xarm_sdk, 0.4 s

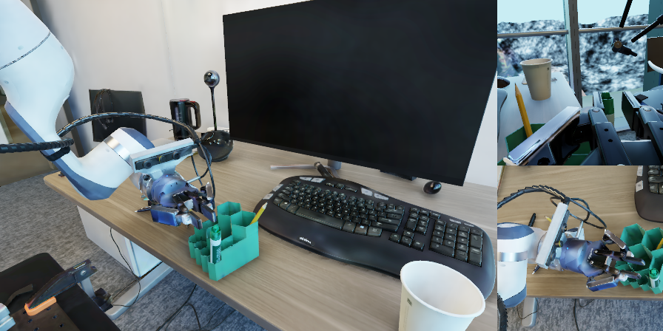R 511 -5 122, -19 -98 1, -98 19 -3, 26. Camera 258 -332 388, 70 60 -38, 64 -77 -4
arm.set_servo_cartesian([510.9, -5.4, 122.0, -63.2, -88.1, 142.0])
arm.set_gripper_position(249)

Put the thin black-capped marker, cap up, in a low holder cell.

arm.set_servo_cartesian([534.4, 58.3, 143.6, -224.9, -82.1, -49.4])
arm.set_gripper_position(246)
